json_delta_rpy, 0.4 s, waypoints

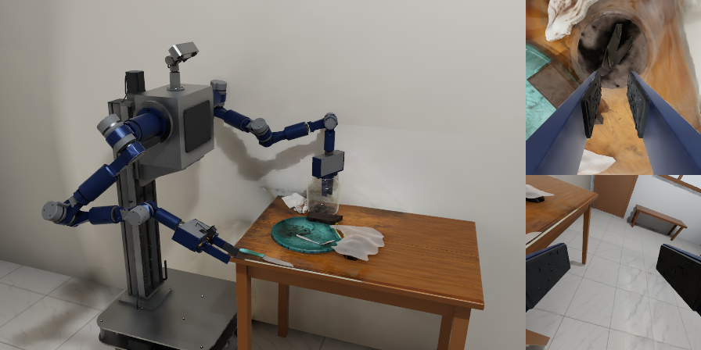R 391 -396 123, 92 1 -38, 12 -96 26, 86. L 544 284 95, 0 0 -100, 47 88 0, 25. Camera 947 -1614 875, -32 88 -34, 94 34 0

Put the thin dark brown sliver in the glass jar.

{"right": {"position": {"x": 0.0, "y": -0.1, "z": -0.1}, "rotation": {"roll": -0.1, "pitch": -0.1, "yaw": 0.0}}, "left": {"position": {"x": -3.8, "y": -16.7, "z": 131.9}, "rotation": {"roll": -1.4, "pitch": -2.2, "yaw": 10.3}}}
